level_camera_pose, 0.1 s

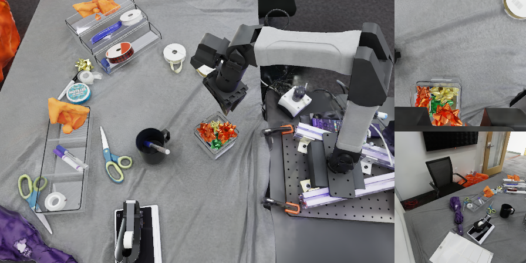R 94 730 434, -14 99 9, 77 5 64, 21. Camera 886, 1 89 45, 100 -1 0
R524683359486599509577505564021

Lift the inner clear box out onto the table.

R521689361483598510576507565022
